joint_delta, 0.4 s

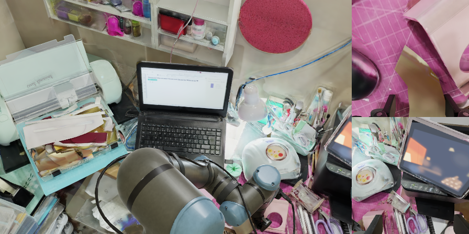R joints -73 -55 -112 -77 84 16, 377 -339 422, 47 0 -88, -2 -100 -1, 87. L joints -123 -105 -127 -39 91 0, 301 -75 14, 0 0 -100, -55 -84 0, 63. Camera -229 50 1174, 62 16 -77, 24 -97 0

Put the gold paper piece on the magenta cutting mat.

L501500498502500501515
